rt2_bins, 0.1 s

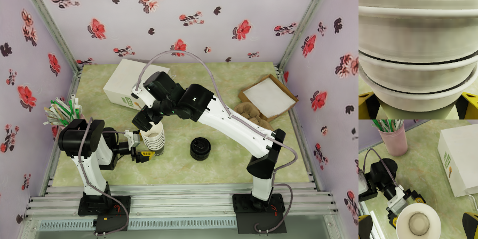R 247 118 330, 36 61 -70, 86 -51 0, 88. L 239 126 68, 18 -98 -12, -98 -19 3, 74. Camera -168 8 965, 51 0 -86, -2 -100 0

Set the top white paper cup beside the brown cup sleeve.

0 128 127 126 127 129 128 15 128 128 128 128 128 128 62
